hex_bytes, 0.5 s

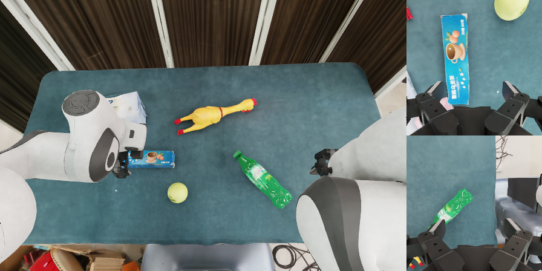R 237 560 121, -1 100 1, -5 1 -100, 85. L -249 725 266, -1 100 1, -4 1 -100, 85. Camera 866, -3 90 43, 100 3 0

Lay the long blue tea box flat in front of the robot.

80080080080080080000482B7149247F48207EB004
